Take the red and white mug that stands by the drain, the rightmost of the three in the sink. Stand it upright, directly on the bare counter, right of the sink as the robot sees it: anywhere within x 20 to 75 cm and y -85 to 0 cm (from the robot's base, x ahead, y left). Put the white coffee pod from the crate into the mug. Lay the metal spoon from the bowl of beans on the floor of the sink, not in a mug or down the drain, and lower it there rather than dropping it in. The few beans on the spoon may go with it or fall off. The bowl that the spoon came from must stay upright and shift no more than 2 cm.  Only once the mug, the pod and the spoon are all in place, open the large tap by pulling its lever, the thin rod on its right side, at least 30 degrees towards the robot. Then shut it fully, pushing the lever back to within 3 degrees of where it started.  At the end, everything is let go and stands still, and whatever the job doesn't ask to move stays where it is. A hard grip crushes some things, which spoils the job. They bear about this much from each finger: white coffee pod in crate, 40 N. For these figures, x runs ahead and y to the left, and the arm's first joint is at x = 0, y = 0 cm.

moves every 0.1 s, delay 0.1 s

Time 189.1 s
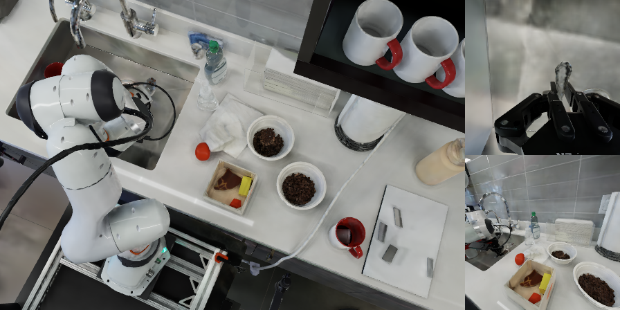C573 R415872396504599515402501522016e415710343

R502546504
R502540503
R503534502
R503529501
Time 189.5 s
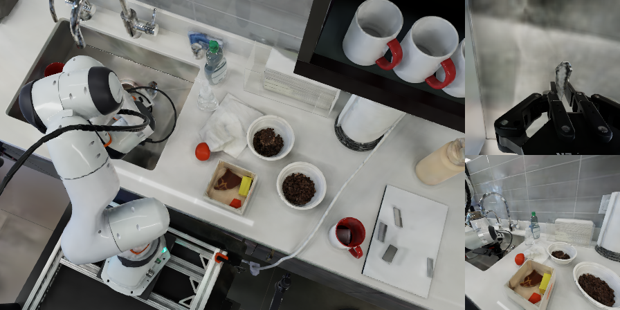C573 R415882397504599515402501522016e411720349

R503526500
R503523499501503501490
R502522497501503501490
R502521496
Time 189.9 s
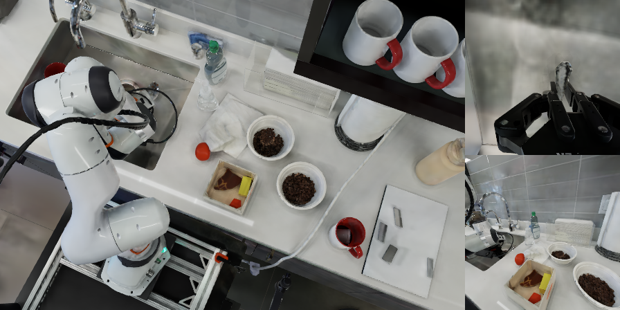C573 R415886398504599516402501522016e410724352

R502522495
R502519495
R503517496
R503514496
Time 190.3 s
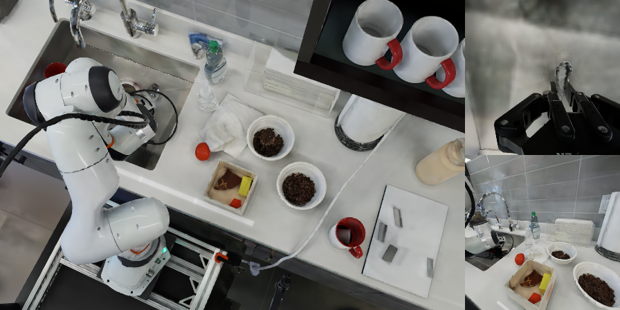C573 R415889398504599516402501522016e409727353

R503512495
R503511495
R503511494
R502510494
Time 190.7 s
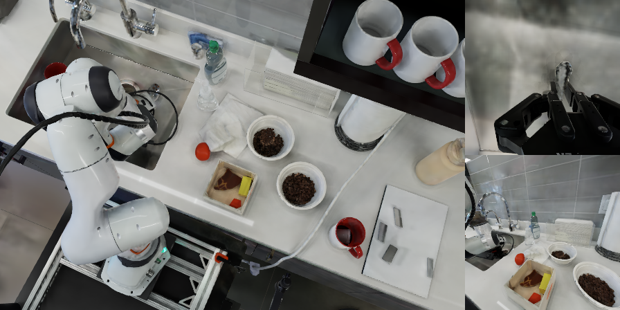C573 R415890398504599516403500523016e409728353

R501507495
R500504498
hold
R500498502
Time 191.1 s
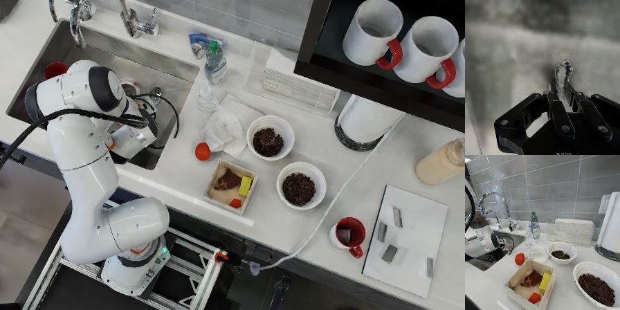C573 R415893397504599516403500525016e408730354

R500498501
hold
hold
hold
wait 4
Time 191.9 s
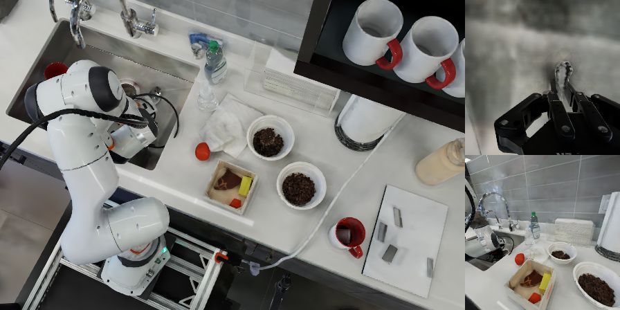C573 R415893397504599517403500524016e408731354

hold
R501498500500500500514
R501497500500500500511
R500494500500500500511
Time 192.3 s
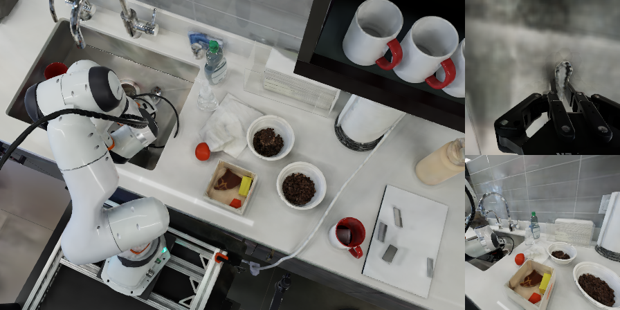C573 R415893397504599517403500524019e408730354

R500491500
R501478499
R501466498
R503449497503500499500
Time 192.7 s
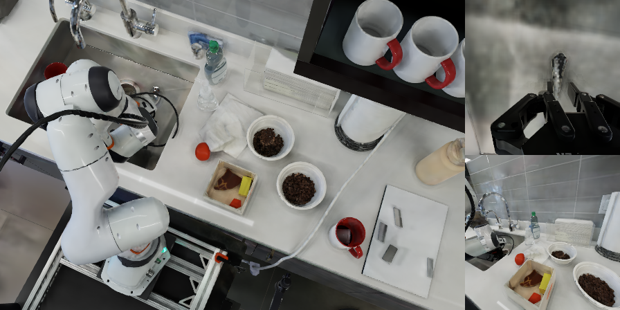C573 R415890399504598518403499524027e408728353

R505435497505500498500
R506424496508500497500
R503418495511500497500
R501416497513500498500
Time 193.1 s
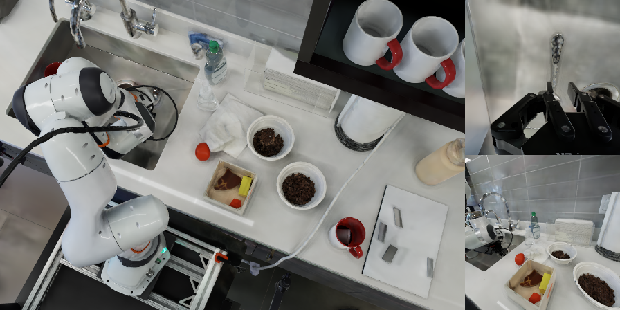C573 R417874402506597525403500523027e407717346

R501417499513499499500
R504421506514499499500
R507423514514499499500
R510429524514499499500
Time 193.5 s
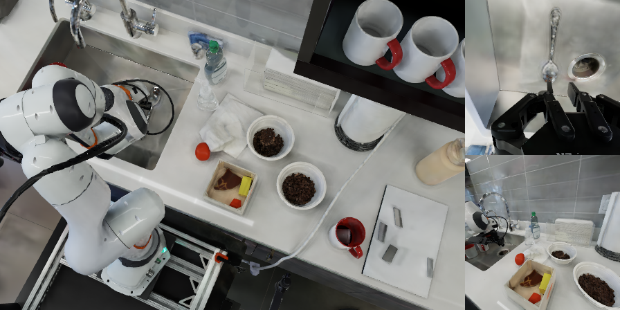C573 R418851406508592539403499522027e403703331

R511433532514499499500
R513438540515499499500
R514442546515498499500
R514444551515498499500
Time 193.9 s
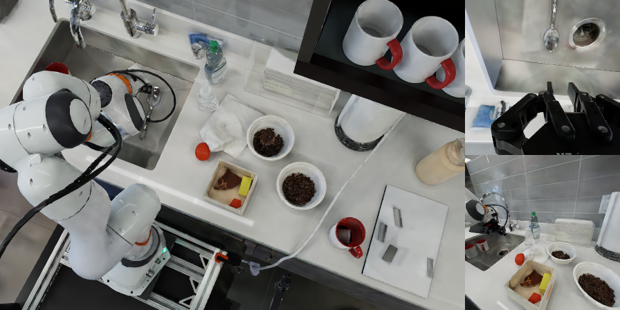C573 R422833416510585552402498522027e405696322

R515444556515498498500
R515446561516498498500
R514448564516498497500
R513458561512498498500
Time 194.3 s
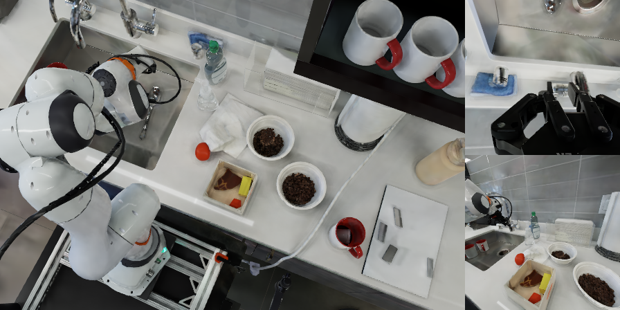C573 R426818431510576564402496521027e407695321

R514468558509498498500
R512478554505498498500
R508488542503498498500
R505494537
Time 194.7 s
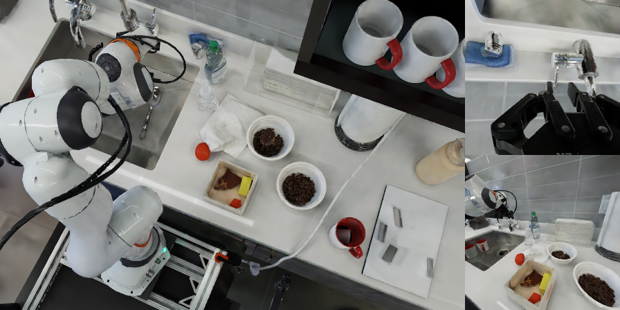C573 R430807446511570571402494520027e410695324

R502498533
R501501530
R501502528
R501502525
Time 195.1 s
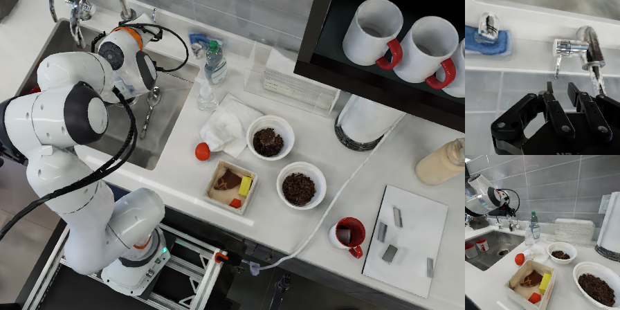C573 R432804453511568572402495519027e412697327

R501503521
R500503519
R500504518
R500504517
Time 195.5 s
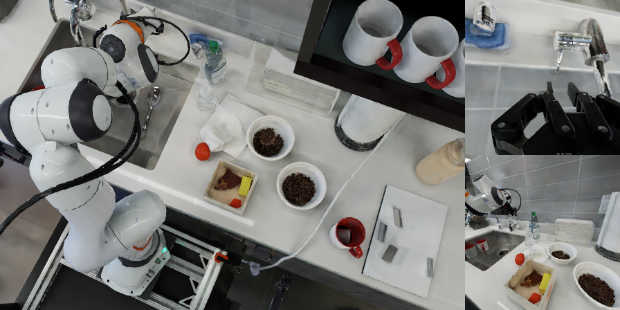C573 R433804458511568572402496519027e413698329

R500504517
R500505513
R499505510
R498506508
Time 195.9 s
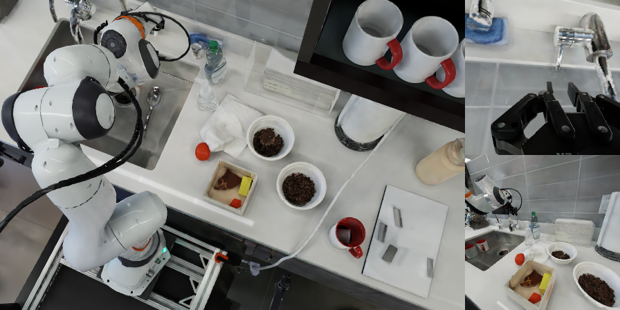C573 R433803460511568572402496519027e414699330

R498506507
R498506506
R499506506
R499505505
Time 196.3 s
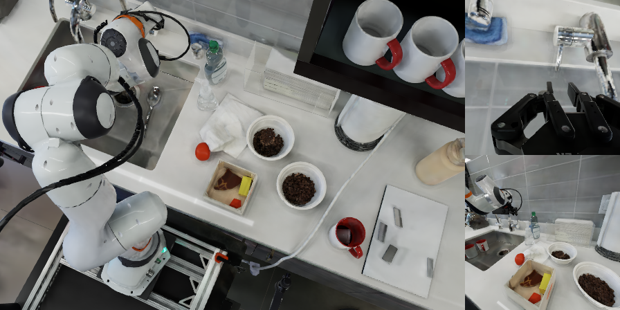C573 R433803461511569572402496519027e414699331

R500504504
R499502502
hold
hold
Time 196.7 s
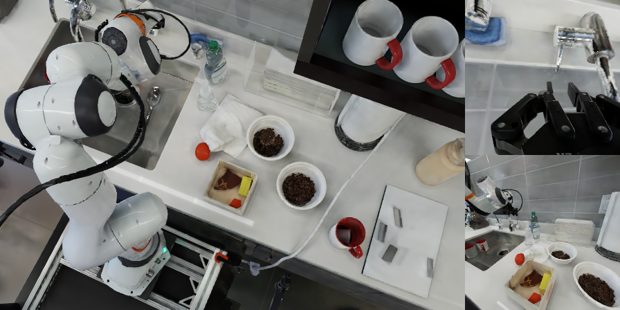C573 R433805462511569572402496519027e415700332

hold
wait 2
R500509508
R500519518
R501519518
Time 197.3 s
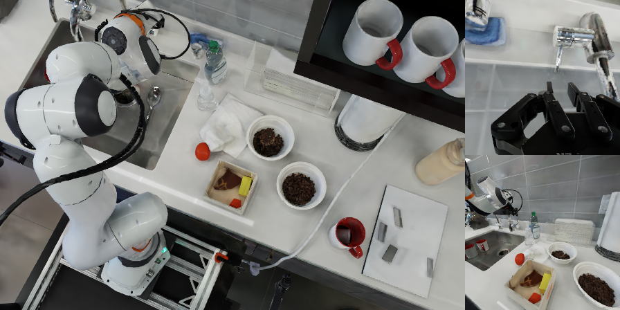C573 R432805463510569571402495519027e414701333

R502523522
R502522523
R501521523
R501516520
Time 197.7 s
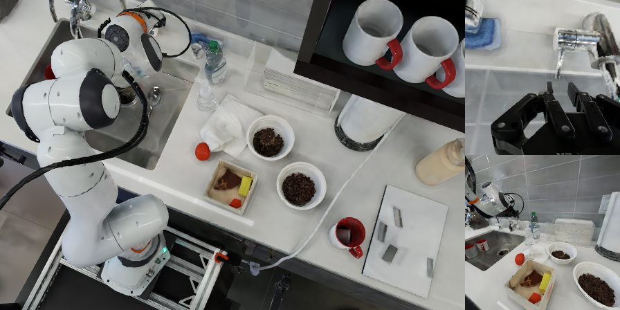C573 R433811468511570571402496519027e415705338

R501514517
R501511515
R501510514
R500508512
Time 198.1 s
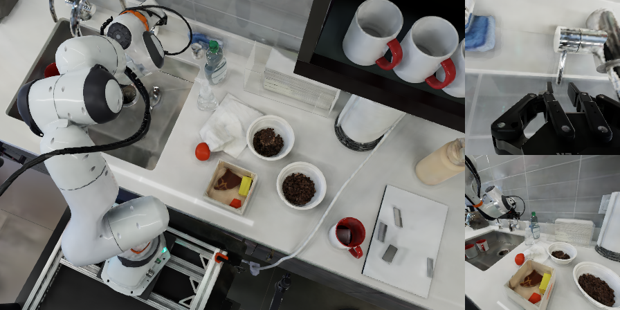C573 R433815472511570571402496519027e415710343

R501508511
R501508510
R501509509
R501508509
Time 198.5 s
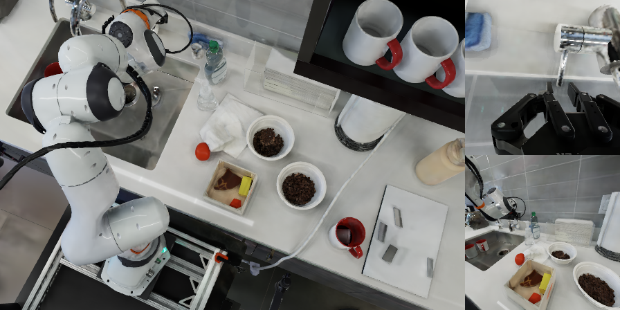C573 R433817474511569571402496519027e415712345

R500507507
R500505505
R500503503
R500502502
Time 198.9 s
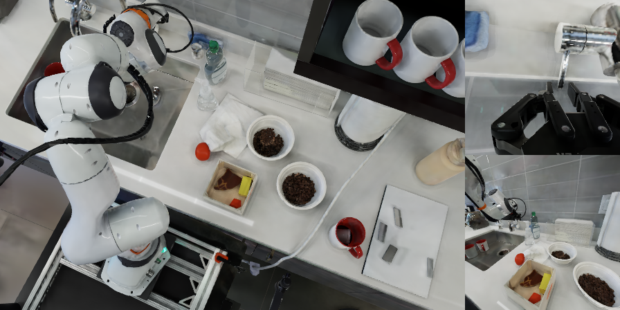C573 R433819476511569571402496519027e416714346

R500502501
hold
hold
hold
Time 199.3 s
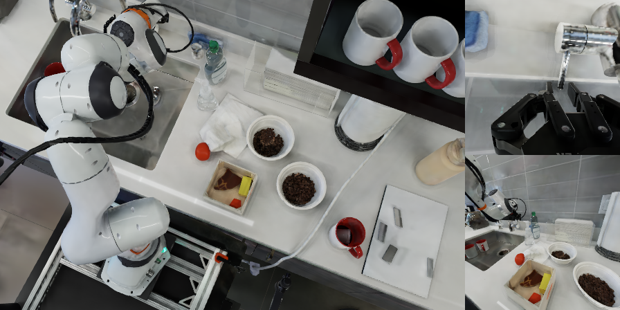C573 R433819476511569571402496519027e416714346

hold
hold
hold
R499499500500500500473
R499499500500500500473
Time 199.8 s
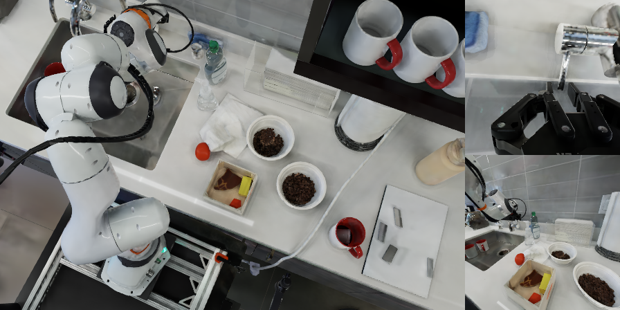C573 R433819476511569571402496519025e416714347

R499499500500500500476
R500499500500500500486
R500499499500500500489
R500499499500500500489
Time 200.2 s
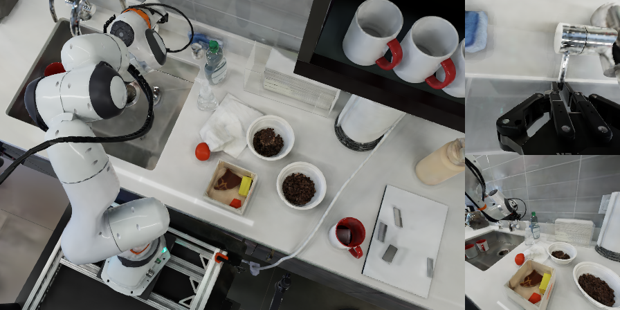C573 R433819476511569571402496519011e415714346

R500499499500500500489
R500500499
R500499499
R500499500
R500500499
R498496494
R496493488
R494492481
R492490475
R490490470
R489490468
R489492467
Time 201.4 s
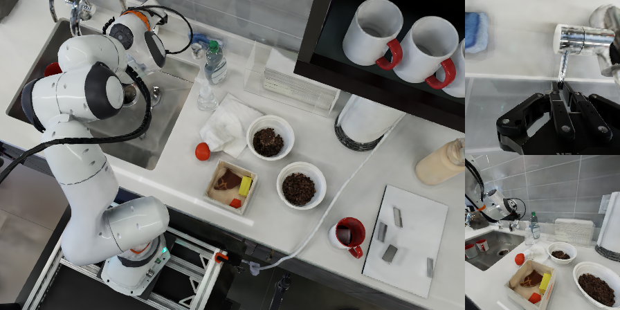C573 R433818475511568572402495519010e414714346

R490493470
R490495471
R490497472
R490498472
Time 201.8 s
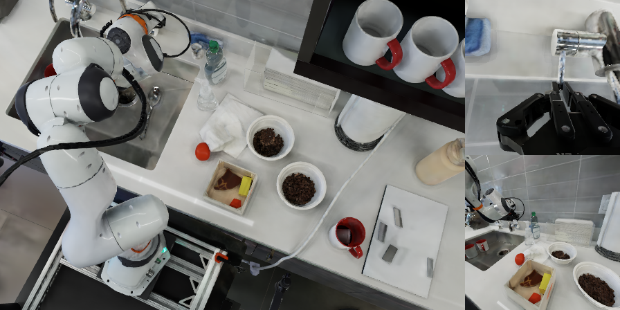C573 R432817472511568573402495520010e412712344

R490498471497499499490
R490499471497499499490
R490499473497499499490
R491500476497498499490
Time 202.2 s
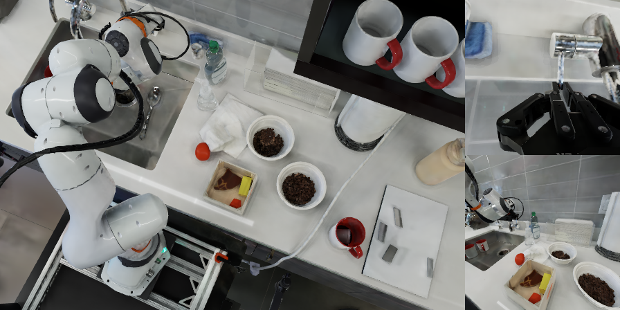C573 R431817469511568573402495520010e411711342

R492500478497498499490
R492500480497498499490
R493500480497498499490
R493500480497498499490
R493500481497498499490
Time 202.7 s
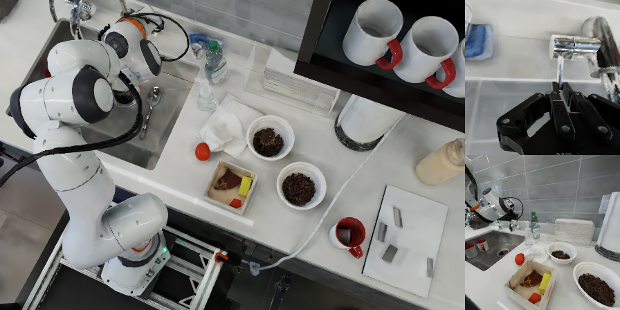C573 R431817468511568573402495520010e410710342

R493500482497499499490
R494500484
R494500486
R495500486
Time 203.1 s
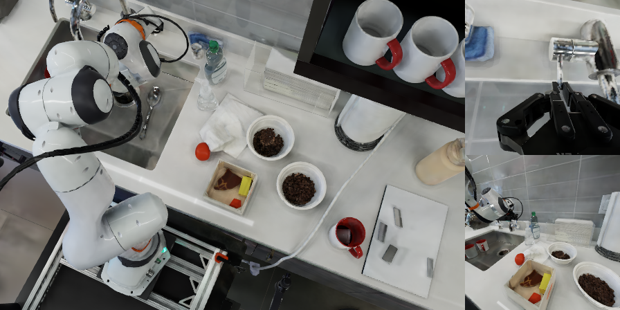C573 R430817467511568572402495519010e410709341

R495500487
R495500487
R495500487
R495500487
R495500487
R495500487
R495500487
R495500488
R495500488
R495500488
R495500489
R496500490
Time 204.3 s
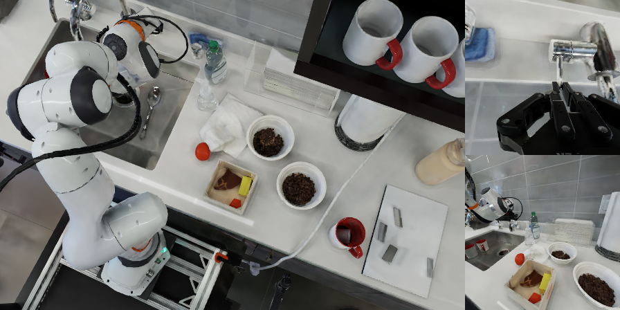C573 R430817466511568572402496519010e410709341

R496499491
R496499491
R496499492
R496499492
R497499492
R497499493
R497499493
R497499493
R497499493
R497499493
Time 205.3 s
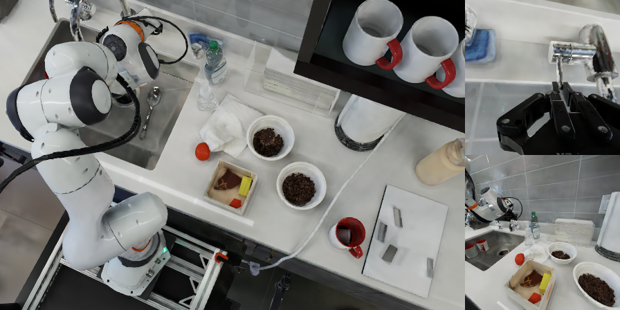C573 R430817465511569572402496519010e409709340

R497499494
R497499494
R497499495
R497499495
R498499495
R498499495
R498499495
R498499495499500500514
R498498495499500500512
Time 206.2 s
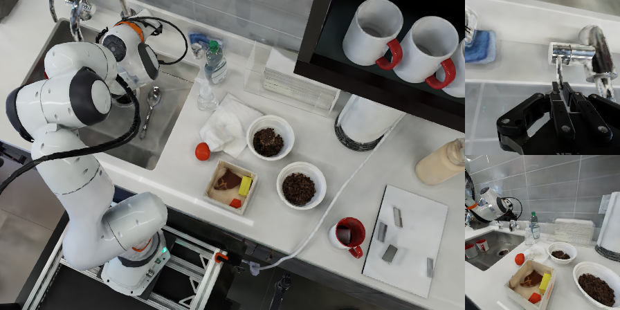C573 R429817465511569572402496519010e409708340

R498498495499500500512
R501497498
R505497497
R504498496
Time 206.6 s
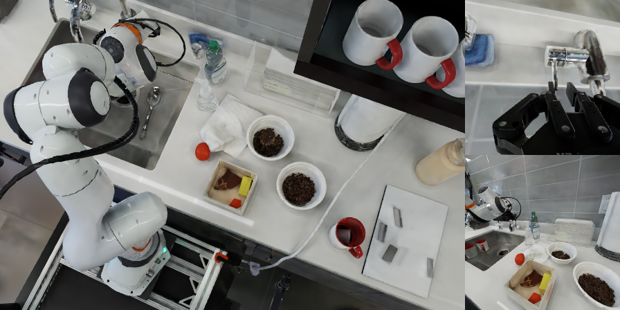C573 R427817463510570571402495518022e409707338

R504499494
R502499493
R502499493
R502498493
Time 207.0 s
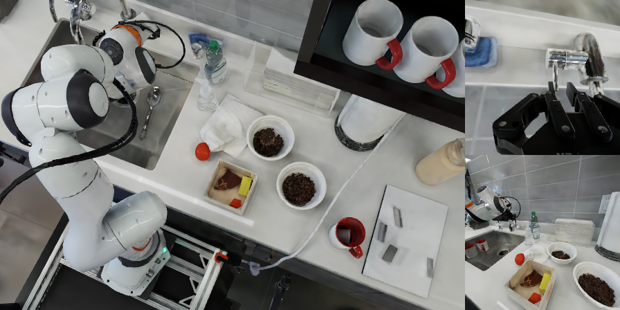C573 R427817460510570571402496519022e409706337

R503498495
R503497498
R504497501
R504496504
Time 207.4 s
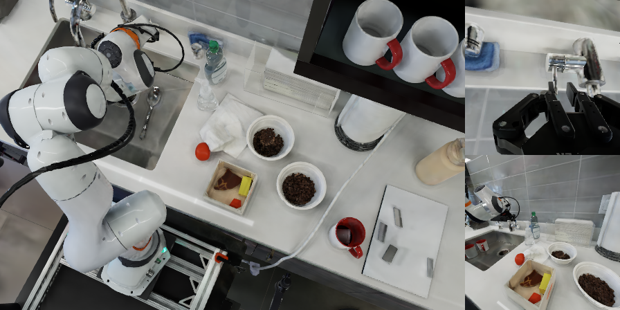C573 R427817457511571570402496519022e408705336

R504496505
R504496506
R504497506
R503498505
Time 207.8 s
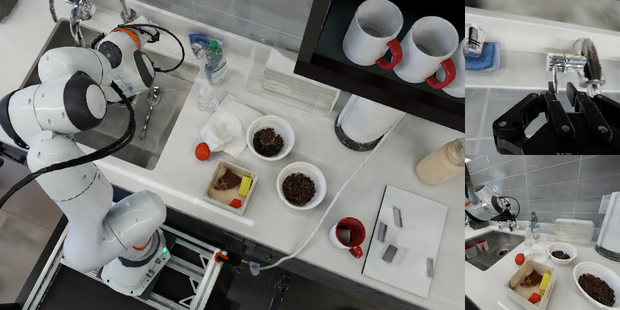C573 R427817457511571570402496519022e408704335

R502499505
R501501504
R500502503
R500502503
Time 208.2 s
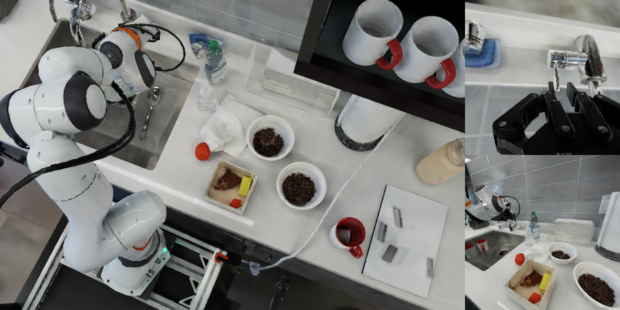C573 R428816458511570571402496519022e408705335

R500503503
R500503503
R500502503
R500501503
R500500503
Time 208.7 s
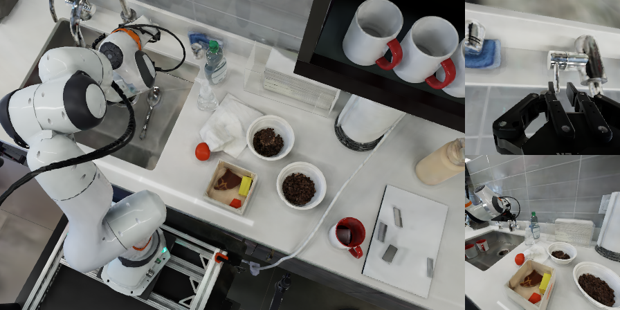C573 R428816458511570571402496519022e408705336

hold
hold
hold
hold
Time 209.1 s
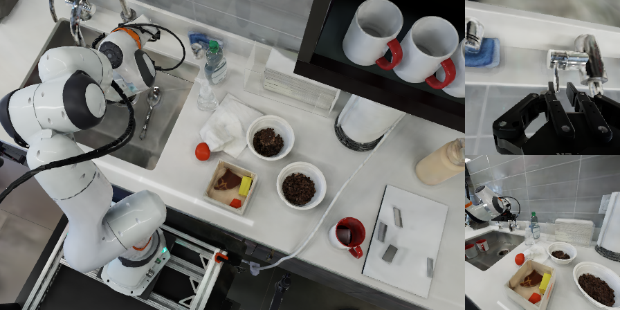C573 R428816459511569571402496519022e408706336

hold
R501503503500500501478
R501507506500500501478
R503508512500500501480
R505508518500500501490
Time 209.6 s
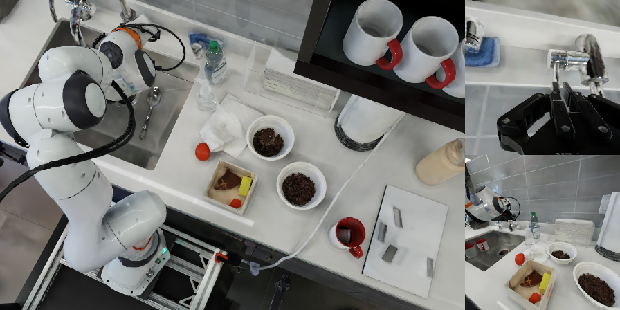C573 R428817459511569571402497519004e408706337

R505508521
R505507521
R505508519
R504509518
